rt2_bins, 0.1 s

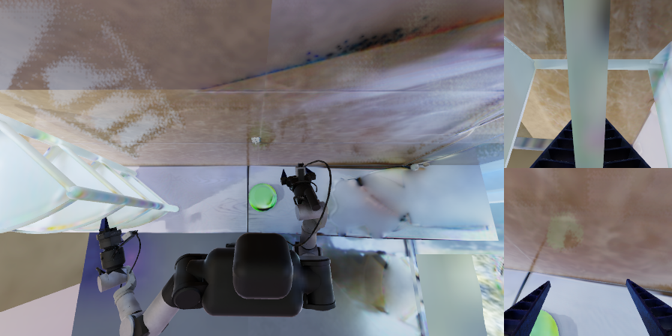R 443 -211 231, 81 13 -57, 16 -99 0, 103. L 213 666 307, 97 21 7, 7 0 -100, 17. Camera 184 0 1319, 24 0 -97, 0 -100 0

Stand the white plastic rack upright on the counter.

0 128 128 128 128 128 128 0 128 128 126 128 128 128 255
